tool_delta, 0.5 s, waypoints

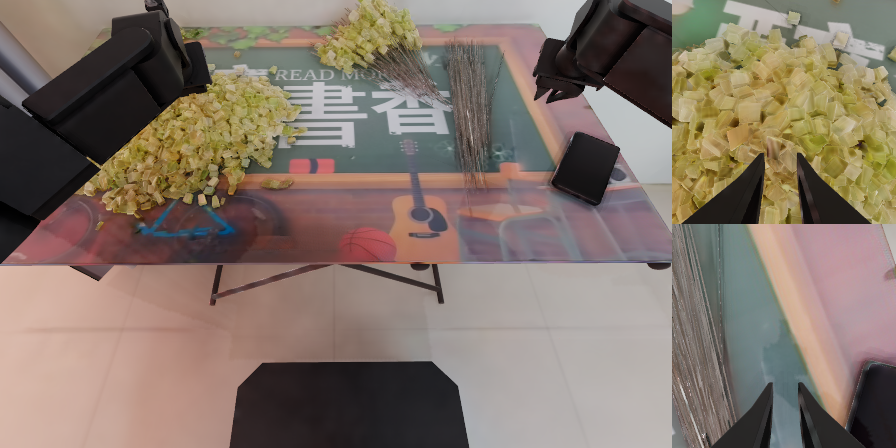R 388 368 488, 13 94 32, 92 0 -38, 19. L -274 361 504, -14 82 55, 96 -2 27, 25. Base. Camera 441, -1 87 50, 100 1 0

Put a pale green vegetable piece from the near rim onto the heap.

R500500500500500500501 L466496458499496500501 B500500500
